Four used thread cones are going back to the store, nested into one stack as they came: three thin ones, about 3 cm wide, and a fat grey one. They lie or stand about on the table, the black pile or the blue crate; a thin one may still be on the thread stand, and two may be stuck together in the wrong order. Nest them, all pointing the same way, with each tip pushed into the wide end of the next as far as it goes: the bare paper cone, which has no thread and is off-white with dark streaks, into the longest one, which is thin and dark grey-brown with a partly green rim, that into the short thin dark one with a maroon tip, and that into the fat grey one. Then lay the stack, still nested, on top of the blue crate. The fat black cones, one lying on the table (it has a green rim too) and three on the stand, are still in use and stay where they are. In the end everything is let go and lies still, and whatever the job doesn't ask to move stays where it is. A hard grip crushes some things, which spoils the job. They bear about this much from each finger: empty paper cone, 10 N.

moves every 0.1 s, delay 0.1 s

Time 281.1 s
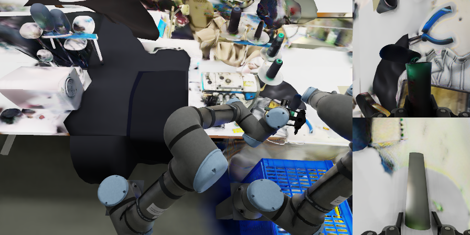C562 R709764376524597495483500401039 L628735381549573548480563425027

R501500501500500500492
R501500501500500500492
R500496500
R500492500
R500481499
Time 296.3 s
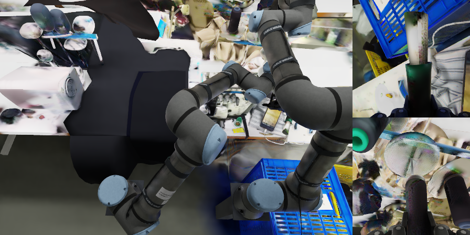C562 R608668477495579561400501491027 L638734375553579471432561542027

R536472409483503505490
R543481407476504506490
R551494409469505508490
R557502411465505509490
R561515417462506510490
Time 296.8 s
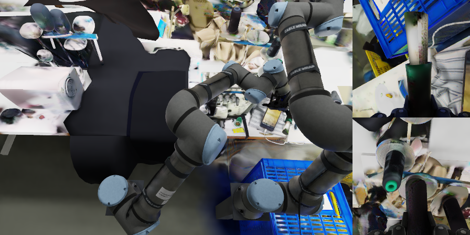C562 R618663454492589545400494495027 L638734375553579471432561542027

R564527423460506511490
R564543433460507511490
R563554440460507511490
R559566451461507510490
R555575460462506510490
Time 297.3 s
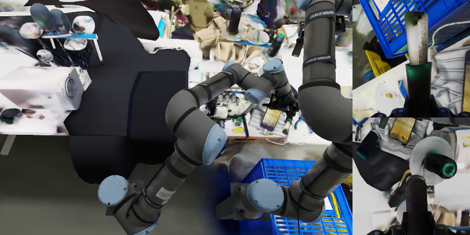C562 R636672431483598508402482506027 L638734375553579471432561542027

R548583470463506510490
R543589477464506510490
R536594483464506510490
R530597487464506509490
R521594486465506509490
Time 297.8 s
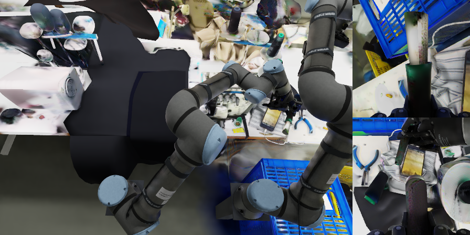C562 R649697423471592472405476521027 L638734375553579471432561542027

R514591483465506509490
R506576478469505508490
R499562473474504507490
R496542474482503505490
R494526476488502503490
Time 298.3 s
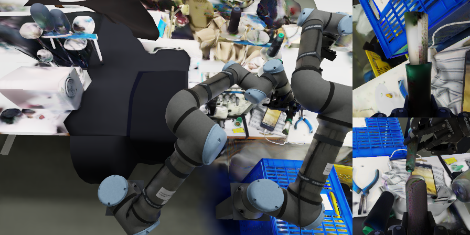C562 R653724417460573444409477535027 L638734375553579471432561542027

R495515482493501502490
R497508488496501501490
R498502493
R500499496
R500498498
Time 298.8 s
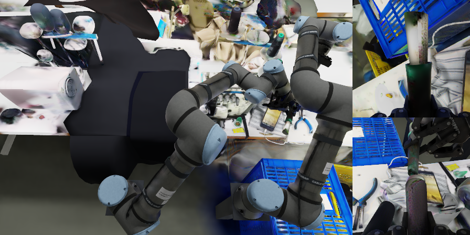C562 R652728413458569440410477537027 L638734375553579471432561542027

R500497498
R500497499
R500498499
hold
hold
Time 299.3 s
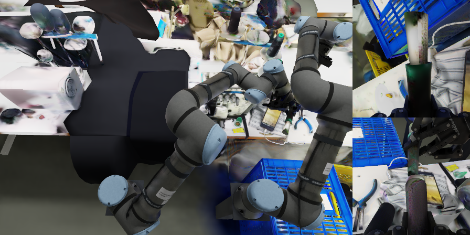C562 R652728412458569441410477537027 L638734375553579471432561542027

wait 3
R502501498500501500490
R503502496500503500490
R501503489500503500490
R498504482500503501490
R492505473
R488505466
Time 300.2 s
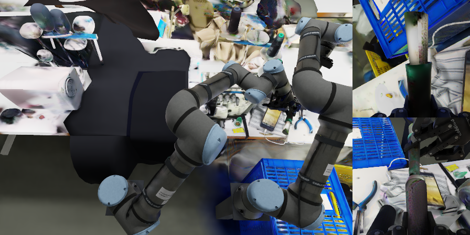C562 R652729409456569442411477539027 L638734375553579471432561542027

R486504466501501503490
R485504467502500505490
R487504472505499510490
R488503477506498514490
R490502482508498520490
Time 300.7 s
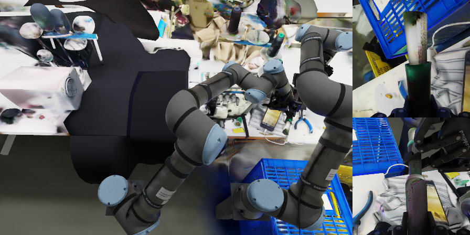C562 R648730400453568444412471539027 L638734375553580470432561542027

R491501486510497524490
R493500490509497523490
R494500492508498521490 L500499502
R496500493505498515490 L500499503
R497501495503499510490 L499499503
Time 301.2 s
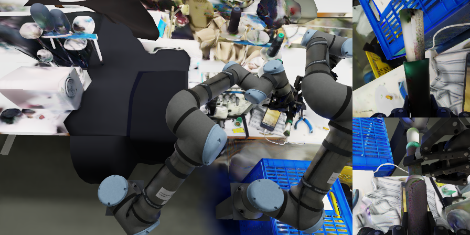C562 R646730398441563449419451533027 L638734374553579470432561542027

R498501496501499506490 L500499503
R498501497500500503490 L500498503
R499501497 L500498503
R499501497 L500498503
R499501497 L500498503
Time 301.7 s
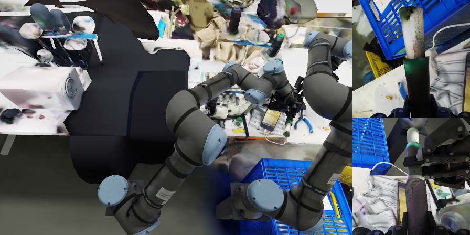C562 R646730397438561451422445531027 L638734374553579470432561542027

R499501498 L500498503
R499501498 L500498503
R499501498 L500498503
R499501498 L500498503
R499501498 L500498503
R499501498 L500498503
R499501498 L500498503
R499501498 L500498503
R501499500499500501522 L500498503
R503497501499500501522 L500498503
R513491508499500500522 L500498503
R523486515499500499522 L499499503
R543486523501500494540 L499499502
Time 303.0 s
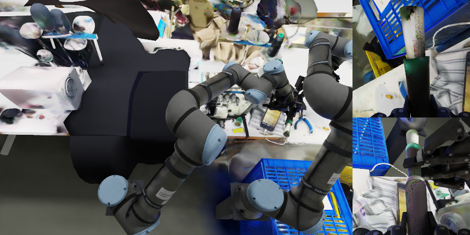C562 R647728398438561451422445531044 L638734375553579470432561542027

R559487529502500489540
R577497529505501480539
R589507529507502473539
R598516527509503466528
R603521526510504462514
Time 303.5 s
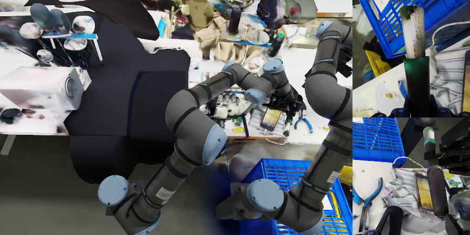C562 R665726405447570453415456530080 L638734375553579471432561542027

R606521527511505458500
R607519528512505456500
R606518530512505455500
R605517531512505455500
R592520526510504461500
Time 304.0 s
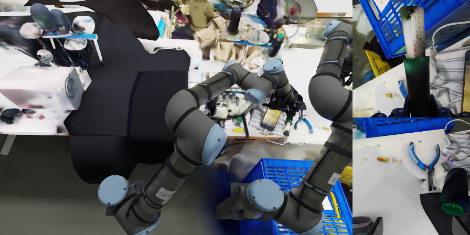C562 R699733413485592464405497531087 L638734375553579471432561542027

R579525521509504467500
R557526512506503478500
R538527506504502486500
R522522502502501492500
R512516500500500496500
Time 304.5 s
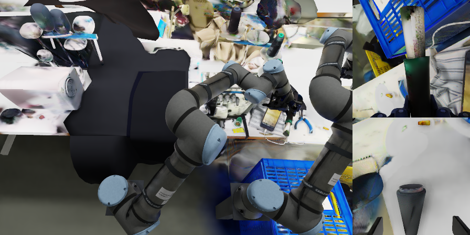C562 R718739417509595470408520535087 L638734375553579471432561542027

R506510499
R503507499
R501505499
R501504499
R500503499
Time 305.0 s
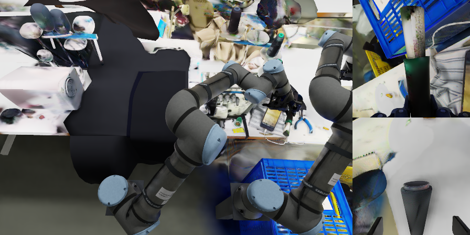C562 R720741417511595470409522535087 L638734375553579471432561542027

R500502500
hold
hold
hold
hold
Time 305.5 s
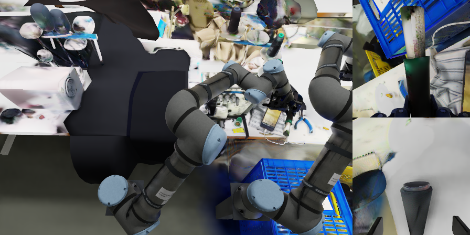C562 R720743417511595469409522535087 L638734375553579471432561542027

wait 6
R501506498
R502512497
R503527493
R505540489
R506547486
R506551485
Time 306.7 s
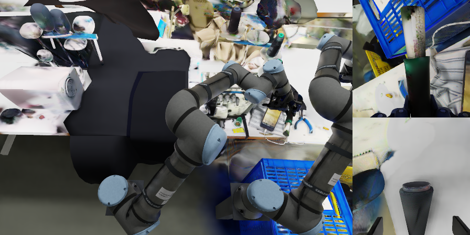C562 R721747416511595470409522535087 L638734375553579471432561542027

R505545486499500501460
R504538487499500501460
R503527491499500501460
R502518493
R501512496500500500460
